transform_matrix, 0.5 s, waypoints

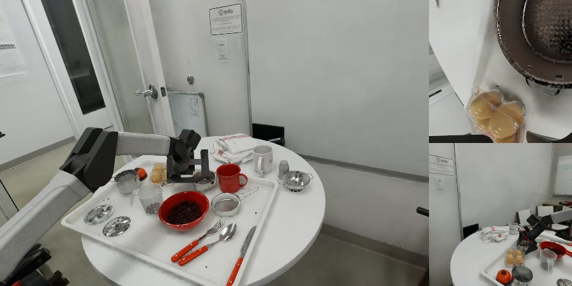R 601 105 78, 45 55 -70, -63 -37 -69, 73. Camera 46 -511 560, 74 51 -43, 52 -85 -12
matrix: 0.639 -0.626 0.446 0.601 -0.747 -0.369 0.553 0.105 -0.182 -0.687 -0.704 0.078; gripper: 0.073

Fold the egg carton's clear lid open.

matrix: 0.648 -0.610 0.456 0.603 -0.746 -0.388 0.541 0.119 -0.153 -0.690 -0.707 0.087
